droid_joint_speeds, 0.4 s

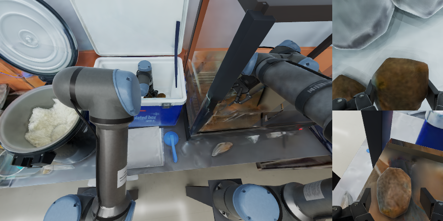R joints -95 -101 -106 -86 124 232, 436 -331 352, -26 59 -76, 91 41 1, 68. L joints -98 -140 -89 -41 90 -164, 656 72 68, 0 0 -100, 43 90 0, 65. Camera 71 -1 942, 47 -5 -88, -5 -100 3

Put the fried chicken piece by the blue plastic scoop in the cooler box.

[0.00, 0.00, 0.00, 0.00, 0.00, 0.00, 0.22, 0.00, 0.00, 0.00, 0.01, 0.00, 0.00, 0.07]
